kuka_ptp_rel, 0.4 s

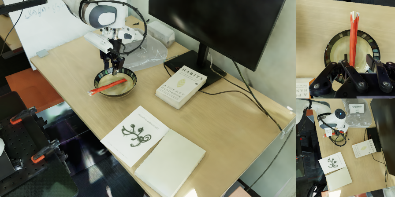R joints 11 31 -5 -110 4 130 -5, 562 54 132, -23 -2 -97, -10 99 1, 51. Camera 137 -711 861, 44 52 -73, 77 -64 0

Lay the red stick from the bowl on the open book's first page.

PTP_REL {A1 0.92, A2 0.07, A3 -0.94, A4 0.11, A5 0.58, A6 -0.16, A7 -0.32}
GRIP(51.5)
